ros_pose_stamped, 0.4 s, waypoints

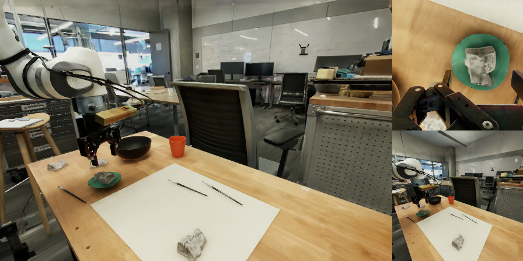R 472 164 96, 3 0 -100, -95 -32 -2, 72. Camera 240 -468 387, 70 64 -31, 67 -74 -2
pose: {position: {x: 0.4719, y: 0.1636, z: 0.0964}, orientation: {x: -0.813, y: 0.582, z: -0.012, w: 0.006}}
gripper: {position: 0.0721}

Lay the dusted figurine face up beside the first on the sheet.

pose: {position: {x: 0.4668, y: 0.1610, z: 0.0332}, orientation: {x: -0.820, y: 0.572, z: 0.002, w: -0.001}}
gripper: {position: 0.0718}
